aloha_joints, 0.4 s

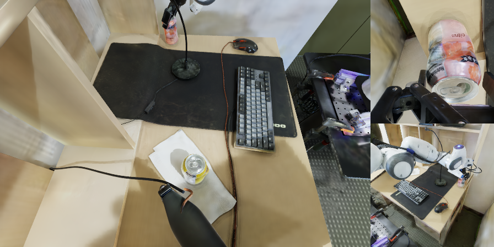R joints -17 66 -3 -53 4 143 -3, 839 -286 100, 37 -13 -92, 32 95 -1, 76. Camera 697 473 586, 5 -47 -88, -100 -8 -1
[-0.300, 1.155, -0.050, -0.927, 0.069, 2.497, -0.061, 0.86]

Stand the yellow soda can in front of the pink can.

[-0.302, 1.073, -0.044, -1.025, 0.075, 2.512, -0.068, 1.00]
